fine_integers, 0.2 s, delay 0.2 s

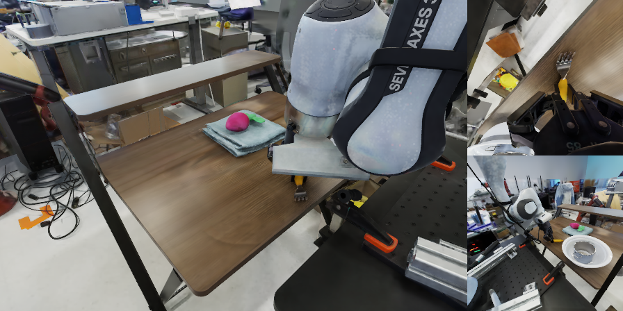R 465 83 15, 21 -22 -95, 73 68 0, 19. Camera 207 465 381, 64 -51 -58, -64 -77 -2
46509,8295,1468,11398,26114,-1769,1925

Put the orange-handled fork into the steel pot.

46227,8344,3561,11419,26121,-1799,15
